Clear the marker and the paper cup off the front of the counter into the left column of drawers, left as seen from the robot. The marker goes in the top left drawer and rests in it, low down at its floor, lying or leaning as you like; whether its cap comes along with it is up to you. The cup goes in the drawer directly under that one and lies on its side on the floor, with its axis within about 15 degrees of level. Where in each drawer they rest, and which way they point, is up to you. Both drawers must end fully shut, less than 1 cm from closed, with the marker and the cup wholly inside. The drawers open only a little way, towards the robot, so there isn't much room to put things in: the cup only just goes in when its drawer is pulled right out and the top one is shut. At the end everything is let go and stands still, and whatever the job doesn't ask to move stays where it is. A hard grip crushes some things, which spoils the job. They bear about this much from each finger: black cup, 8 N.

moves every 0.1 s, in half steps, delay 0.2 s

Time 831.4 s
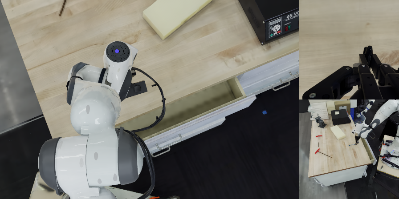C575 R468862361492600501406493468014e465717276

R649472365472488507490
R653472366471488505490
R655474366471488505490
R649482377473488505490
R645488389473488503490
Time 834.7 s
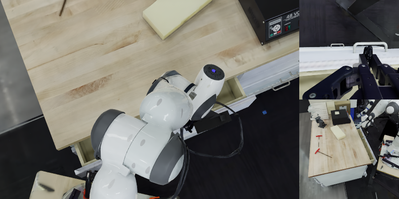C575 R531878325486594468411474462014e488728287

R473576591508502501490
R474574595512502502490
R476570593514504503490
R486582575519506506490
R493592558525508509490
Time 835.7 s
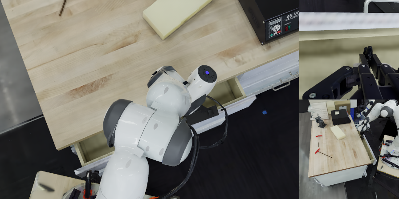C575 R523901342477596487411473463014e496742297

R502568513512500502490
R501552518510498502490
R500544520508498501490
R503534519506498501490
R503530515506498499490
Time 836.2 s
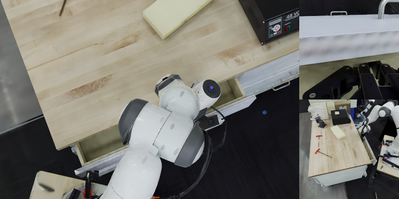C575 R523909341474596491411473463014e502748297

R504526513506498499514
R504526511506498499513
R502524511506498501513
R502524511506498501505
R502524509
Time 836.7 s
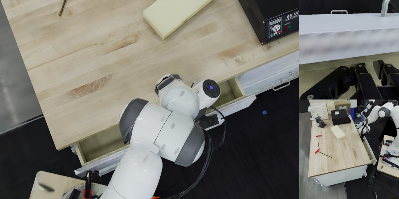C575 R523910342474596492411473463024e503749298

R503518507
R503510505
R502502502
hold
R500494500
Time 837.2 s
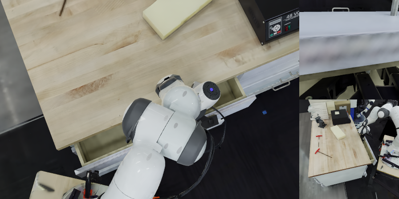C575 R523914343474596494412473462027e504752299

R498494500
R498496498
R498496498
R498496498
R498496498
R498496498
R498496498
R498496498
R498496498
R498496498
R498496498
R498496498
R497496495
R497498495
R497498495
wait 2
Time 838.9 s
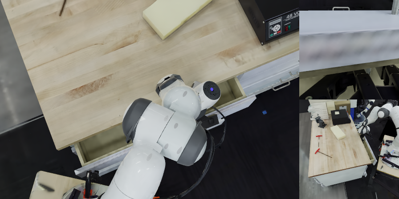C575 R523914343474596494412474461027e504751299

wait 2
R500490500
R500478500
R500446498
R501416496
R501380492
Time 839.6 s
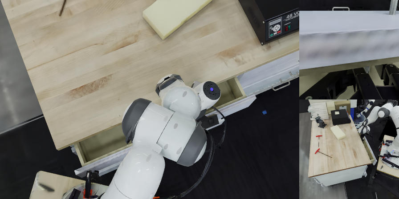C575 R523912343474596495412474461027e504749298

R503354486
R516358470500506500500
R527372454502510502500
R553414424509520508500
R577450404516528513500
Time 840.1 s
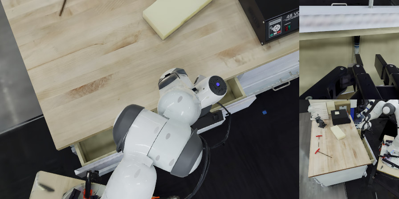C575 R525892343473596497411474462027e500736290

R590486397521532516500
R592506401525532517500
R569536434523524517500
R547558466522516514500
R527584497520508512500
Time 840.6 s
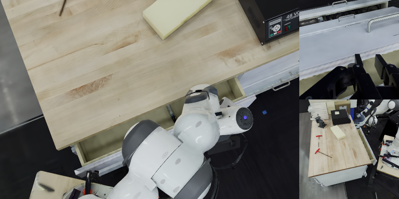C575 R539884326467593513407471477027e506729277

R517604515519504510500
R514592535513502507500
R514576545510502502500e560572515
R513552551506500499500e540552514
R509532552
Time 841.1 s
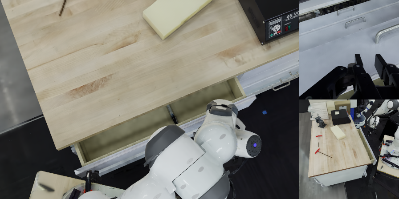C575 R542895322461589525408465480027e517735275

R510522547
R508518542
R505518548
R498518557
R487518583
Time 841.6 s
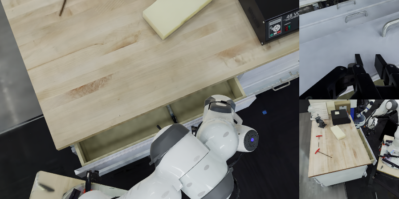C575 R540898329460588527409466477027e520739276

R476518607
R469518624
R464520636
R468520628
R473520613
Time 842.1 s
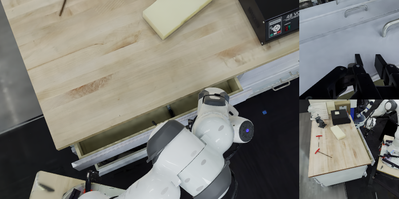C575 R537898337461588526409466478027e518740280

R483520588
R494520566
R504520545
R510522532
R514522523
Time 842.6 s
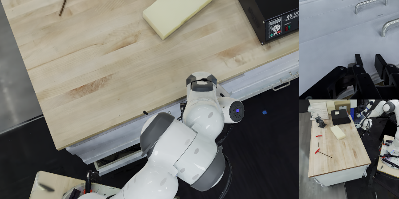C575 R530897352460588527409466477027e515743285

R512522521
R512520521
R512520521
R510518520
R509516518
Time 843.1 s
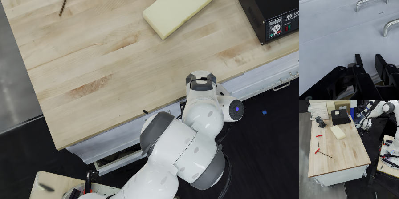C575 R530898353461588527409466478027e515744286

R505512517
R502508513
R500504510
R499502506
hold
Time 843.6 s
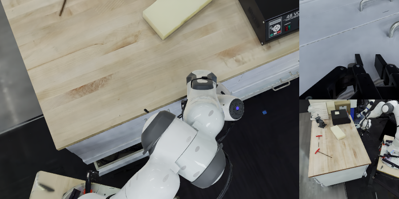C575 R531900355461588528408466479027e516746287

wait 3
R503492493
R507486485
R515468464
R525450442
R531418420496498499540
R531390402492496499540
R520352402484492497540
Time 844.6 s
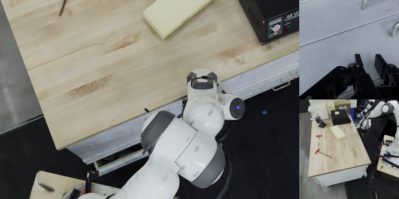C575 R534898355463589528408468480028e515744286

R506324412478490496540
R494318426475490493540
R484326434473490493532
R478366441477492494523
R478404441480494496514
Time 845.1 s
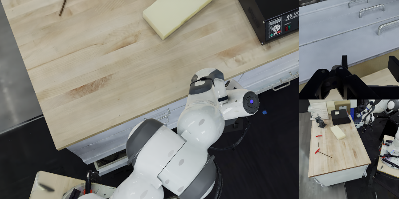C575 R541875348466592519407471478069e506730278

R482450442486496499505
R488478443489498502500
R491494448491498502500
R491498451493498505500
R492496456493498503500
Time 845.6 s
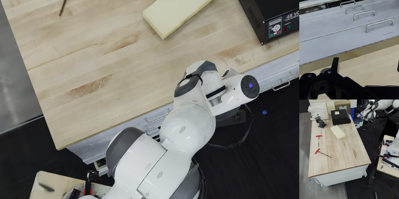C575 R539860346470595512406473478088e497721272

R492494458493498503500
R492492464
R495490475
R494490487
R497494495
